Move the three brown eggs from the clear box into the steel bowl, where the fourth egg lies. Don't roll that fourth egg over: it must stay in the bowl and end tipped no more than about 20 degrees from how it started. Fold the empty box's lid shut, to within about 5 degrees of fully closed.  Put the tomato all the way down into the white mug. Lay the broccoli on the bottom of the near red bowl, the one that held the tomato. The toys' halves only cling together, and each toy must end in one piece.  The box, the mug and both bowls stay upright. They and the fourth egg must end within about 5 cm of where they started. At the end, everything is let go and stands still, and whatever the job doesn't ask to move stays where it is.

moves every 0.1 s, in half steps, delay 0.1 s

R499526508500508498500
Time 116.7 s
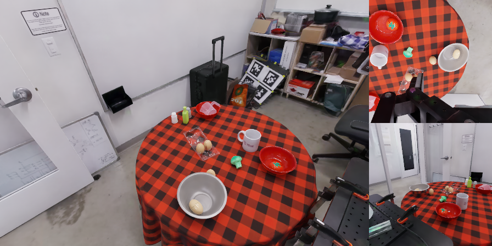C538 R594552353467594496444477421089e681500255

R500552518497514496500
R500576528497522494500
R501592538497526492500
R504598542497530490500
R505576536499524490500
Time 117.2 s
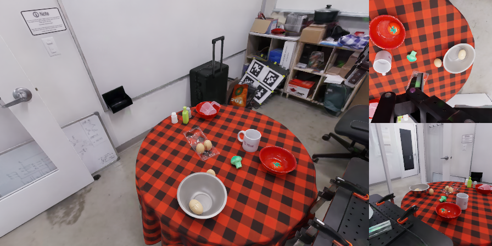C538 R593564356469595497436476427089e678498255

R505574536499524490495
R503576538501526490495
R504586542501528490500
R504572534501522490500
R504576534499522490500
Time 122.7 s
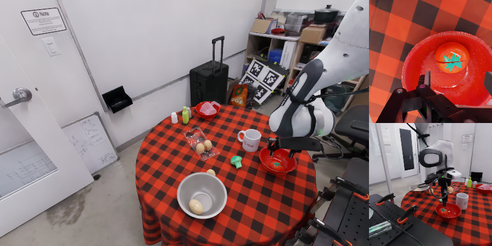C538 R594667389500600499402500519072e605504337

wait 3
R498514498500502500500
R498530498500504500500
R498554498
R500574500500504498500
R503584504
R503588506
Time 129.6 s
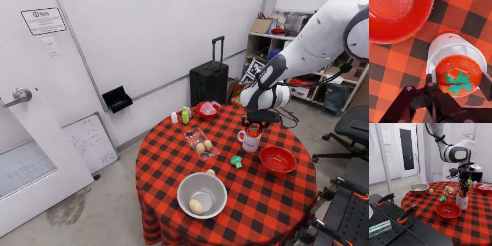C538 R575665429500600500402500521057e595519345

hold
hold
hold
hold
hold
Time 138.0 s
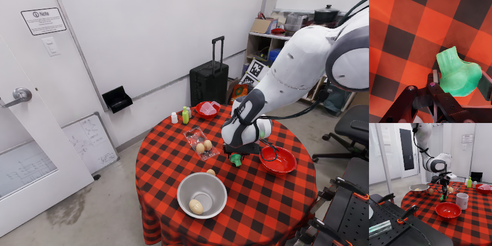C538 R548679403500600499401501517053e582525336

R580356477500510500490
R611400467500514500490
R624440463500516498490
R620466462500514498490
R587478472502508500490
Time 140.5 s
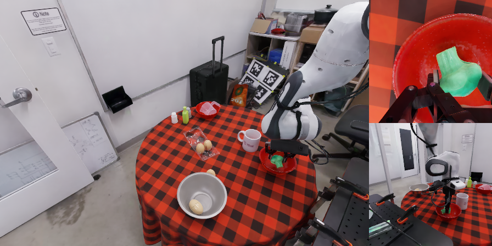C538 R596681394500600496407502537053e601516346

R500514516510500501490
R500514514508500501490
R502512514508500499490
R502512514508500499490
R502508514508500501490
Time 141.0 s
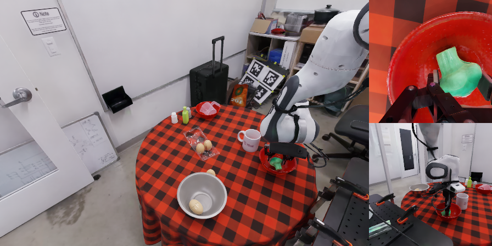C538 R596685394500600496407502537053e601519349

R502502514510500501490
R502498514510500501490
R502498514508498499490
R502498512508498499490
R502498512508498499490
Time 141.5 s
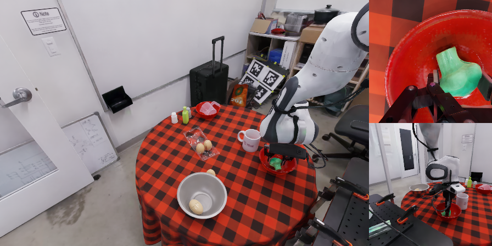C538 R595685395500600497407501537053e601520349

R501498510508500499490
R503498506
hold
R504498497
R504498497
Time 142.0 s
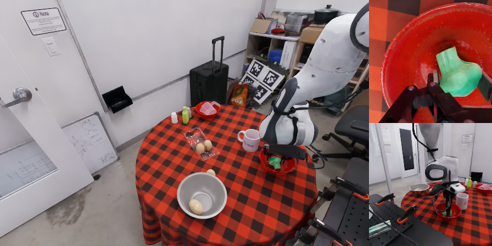C538 R595685397500600500407500537053e601520350

R503498496
R503498496
R501498496
R501498496
R501498496
R501498496
R499498496
R499498496
R499498496
R499498496
R499498496
R499498496498500500520
R499498496498500500520
R500498498498500500520
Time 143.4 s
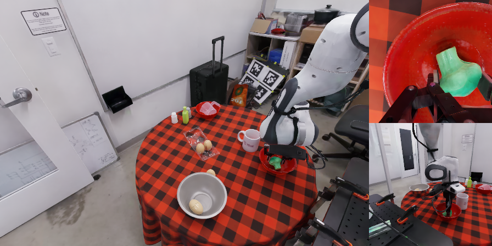C538 R596686396501600500407501537060e601520350

R498496500500500500513
R495496505
R495494507
R495496507
R495496505
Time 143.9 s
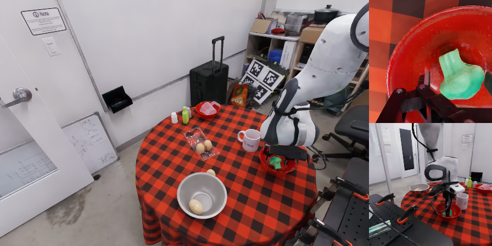C538 R596686396501600500407501537073e601520350

R497496504
R498498502
hold
hold
R502476502
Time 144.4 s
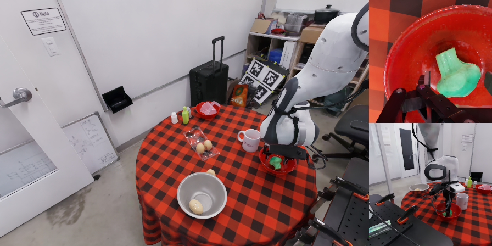C538 R596685396501600500407500536073e601518348

R502452502
R502410500
R501376494
R469372480
R437382466
R416424457
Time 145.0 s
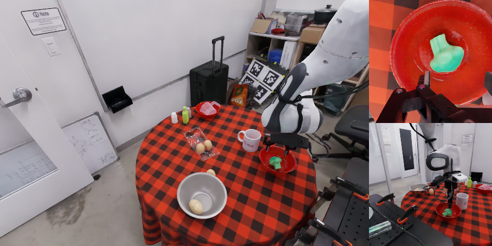C538 R591667399500600501407499536073e600509338

R411462455
R418492460
R454508474
R453512484
R448512491
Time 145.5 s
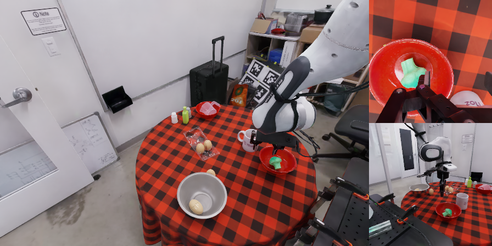C538 R574661391499600500406498535073e595503328

R430514493
R445516499
R439518500499502496495
R435520498499502494495
R425520498499502494500
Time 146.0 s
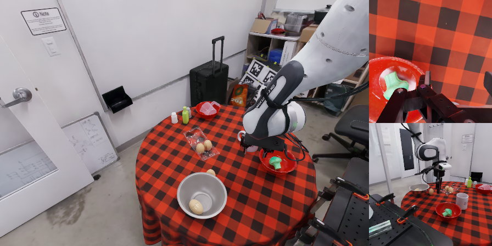C538 R562661387498600500406498535067e591505324

R444520501499502494500
R437522500499502494500
R436522500501504494500
R423522500501504494500
R442520504501504494500
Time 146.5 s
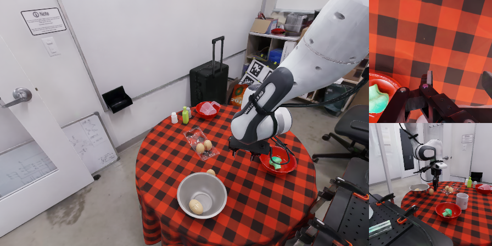C538 R547662384498600499406498535067e586507321

R437522500501502494500
R434522501501502494500
R421522500501504494500
R440522504501504494500
R440522504501502494500
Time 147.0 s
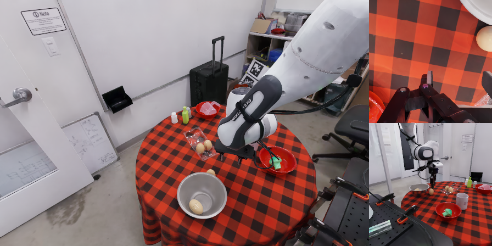C538 R533662381497600499406498535067e581511318

R444524505501502494500
R446522505501504494500
R450522507501504494500
R459522507501502494500
R467522508503502494495
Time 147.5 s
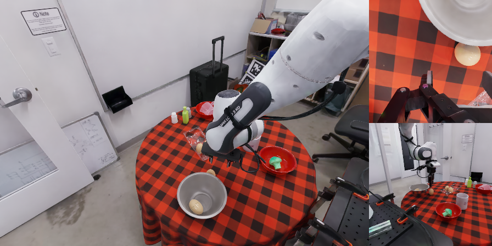C538 R523663378497600499406498535067e577514316

R475520511503502492495
R479520511501504492500
R481518511501504494500
R483518512501504494500
R485518510503502494500
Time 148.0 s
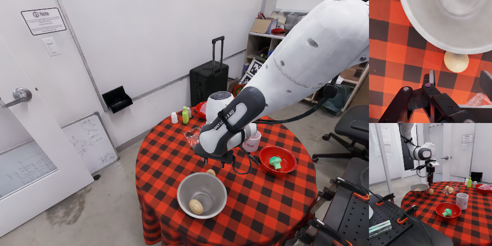C538 R518663378498600499406498535062e575516315

R485518510503502494500
R491518509503502494500
R495518511501504494500
R502518512501504494500
R504518514501504494500
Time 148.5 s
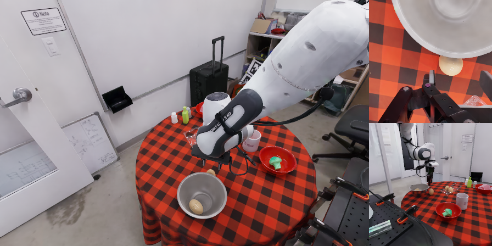C538 R516664377498600499406498535062e574518315

R504516514501502494500
R502516514501502494500
R502514512
R499512508
R499508504
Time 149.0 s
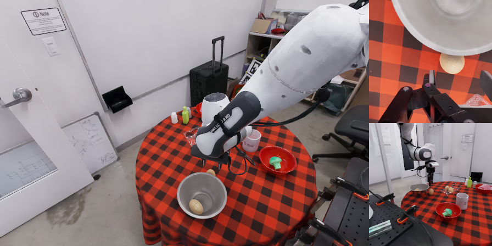C538 R516665379500600499407500536062e573519315

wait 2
R502496500
R502496500
R502496498
R502496498
R502496498
R502496498
R502496498
R502496498
R502496498
R502496498
R502496498
R502496498
R502498498
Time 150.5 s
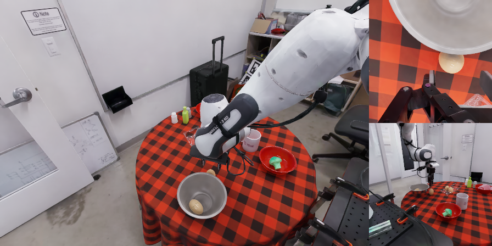C538 R516666379501600499407501536062e572520315

R504498497
R504500497
R504500497
R500520498
R496540499
R494566501
R490590501
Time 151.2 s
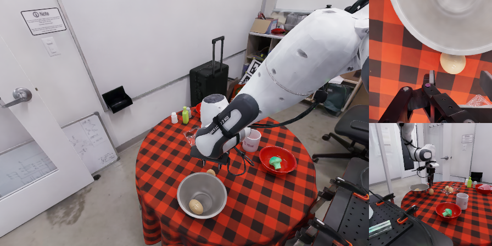C538 R517668378502600498407502536062e572521316

R485592508
R480586515505500505500
R474564518505500505500
R472544518505502507500
R472528514503502508500
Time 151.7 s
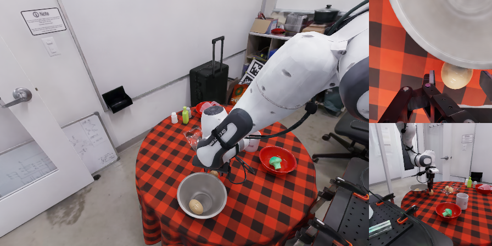C538 R519678378504600498407504536062e569527318

R474522514503502508500
R473520512503502508500
R475520511503502508500
R481520511503500506460
R489516508503498504460
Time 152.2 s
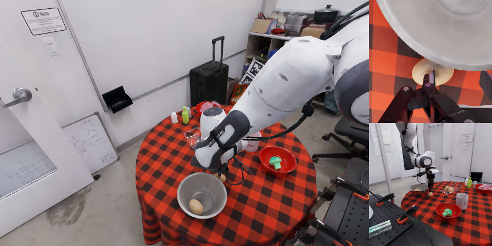C538 R516679379501600499407502537059e569529319

R495510505502498502460
R498516500500498500460
R502520498500498500461
R506522497500498498471
R508522497500498498481
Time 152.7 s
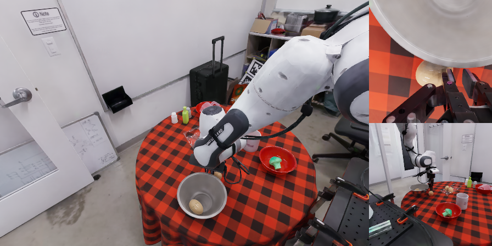C538 R514678380500600499407500537009e569529319

R508520497500498498491
R508518497
R510518497
R510516497
R510516497
R510516497
R510516497
R510516497
R512484500
R515454506
R515408508
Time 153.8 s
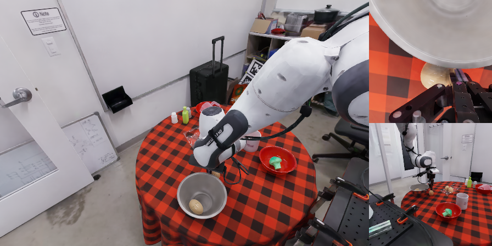C538 R514678380500600500407500537000e570528319

R517362508
R519352487497488496500
R521360461497480496500
R527398444497466494500
R530434438497454492500
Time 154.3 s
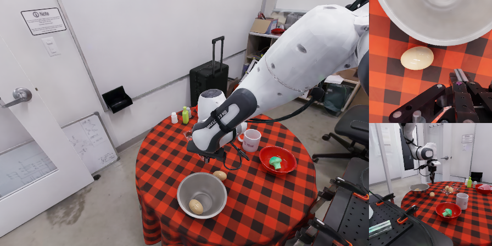C538 R511659382497600501405497530000e574519316

R532460439497448492500
R531474441497446492500
R526478440497446494500
R520478441499444496500
R516478441500444498500
